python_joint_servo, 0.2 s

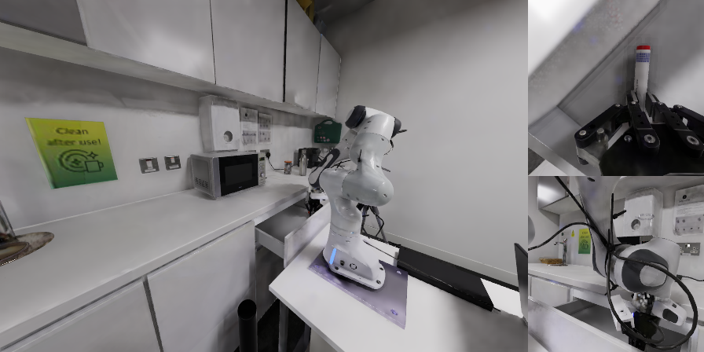R joints 74 -32 -131 -143 -41 147 22, 274 -300 -169, -6 17 -98, 69 72 8, 18. Camera -139 627 353, 67 -70 -24, -72 -69 0
arm.servo_j([1.297, -0.556, -2.292, -2.493, -0.723, 2.567, 0.386])
arm.gripper.move(0.018)

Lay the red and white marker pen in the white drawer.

arm.servo_j([1.309, -0.568, -2.302, -2.480, -0.735, 2.575, 0.400])
arm.gripper.move(0.000)
